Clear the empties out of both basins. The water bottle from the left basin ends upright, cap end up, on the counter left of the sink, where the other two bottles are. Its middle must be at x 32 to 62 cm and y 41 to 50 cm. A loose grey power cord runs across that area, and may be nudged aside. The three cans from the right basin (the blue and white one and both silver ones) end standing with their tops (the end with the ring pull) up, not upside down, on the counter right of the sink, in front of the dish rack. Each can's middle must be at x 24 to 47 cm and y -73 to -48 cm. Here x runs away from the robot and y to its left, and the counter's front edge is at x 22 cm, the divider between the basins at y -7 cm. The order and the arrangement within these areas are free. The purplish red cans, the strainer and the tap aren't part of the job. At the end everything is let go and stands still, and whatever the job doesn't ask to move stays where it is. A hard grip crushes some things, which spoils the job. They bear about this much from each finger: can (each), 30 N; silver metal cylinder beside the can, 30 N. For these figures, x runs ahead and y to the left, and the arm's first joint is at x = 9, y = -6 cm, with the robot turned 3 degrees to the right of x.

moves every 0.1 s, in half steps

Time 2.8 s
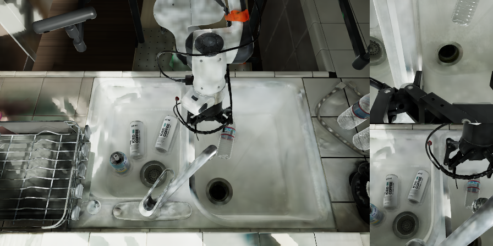C566 R524702328507597476600492496088e504584446

R566520525502510489500
R563532526505510488500
R561546524508512488500
R569560528511514488500
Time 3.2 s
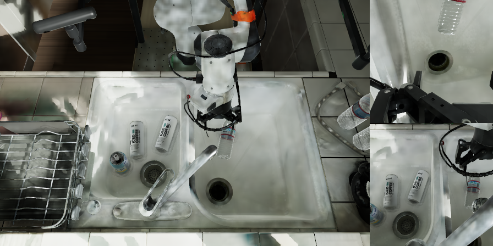C566 R533707332510597479599488492088e504583444

R555550519508510491500
R548558521511510494500
R543566524514512493500
R544576528517514493500
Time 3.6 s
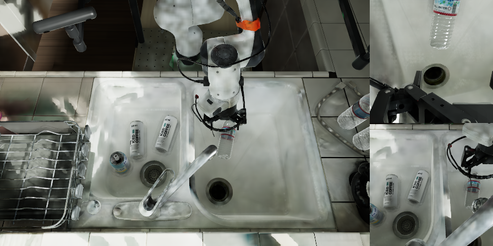C566 R539716336512598485598486487088e505582436

R538560520511510494500
R531566519511510496500
R527572521513510498500
R526582522514512499500
